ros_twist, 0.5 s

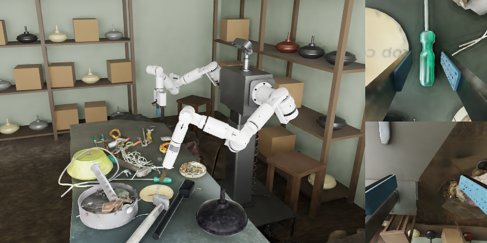R 412 -414 48, 1 3 -100, 3 -100 -3, 94. L 637 382 30, 31 -15 -94, -44 -90 0, 42. Camera 1035 1737 821, -32 -88 -34, -94 34 0

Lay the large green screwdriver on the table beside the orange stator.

right_twist: {linear: {x: 0.000, y: 0.000, z: 0.000}, angular: {x: 0.00, y: 0.00, z: 0.00}}
right_gripper: {position: 0.094}
left_twist: {linear: {x: 0.000, y: 0.001, z: -0.013}, angular: {x: 0.00, y: 0.00, z: 0.01}}
left_gripper: {position: 0.035}
